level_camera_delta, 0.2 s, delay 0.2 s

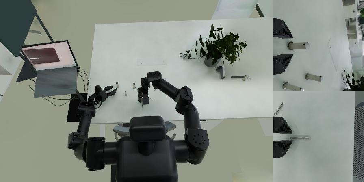R 38 1236 615, 0 100 -1, -100 0 -6, 17. L -211 1226 730, 56 42 71, 79 0 -62, 39. Camera 1266, -1 87 50, 100 1 0

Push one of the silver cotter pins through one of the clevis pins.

R499503501501500500501 L503502506500499500499
